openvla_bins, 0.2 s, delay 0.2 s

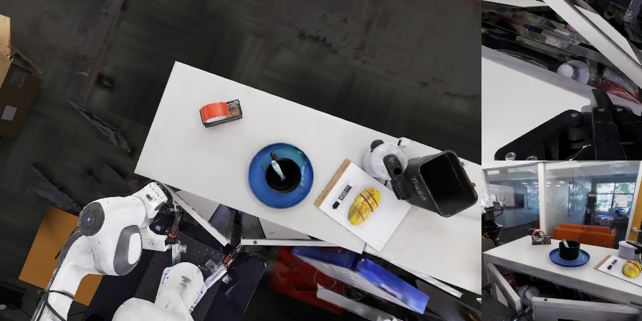R -227 155 884, 27 9 96, -96 -2 27, 0. Camera 1003, 0 -4 -100

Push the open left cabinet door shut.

113 132 144 128 134 139 1
